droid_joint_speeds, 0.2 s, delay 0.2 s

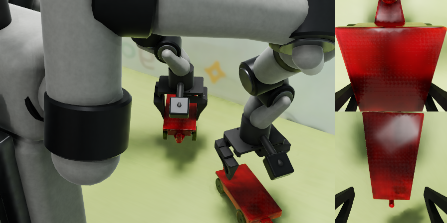R joints -76 42 -103 -88 -114 -41 11, 367 -214 96, 4 4 -100, -80 60 -1, 89. L joints -54 17 -71 -74 -37 -11 -69, 471 6 82, 4 2 -100, -46 89 0, 75. Camera -364 -460 792, 69 42 -59, 52 -86 0

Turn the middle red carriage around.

[0.00, 0.00, 0.00, 0.00, 0.00, 0.00, 0.00, 0.01, -0.16, 0.03, -0.17, -0.12, -1.08, -1.40, 0.93, 0.23]
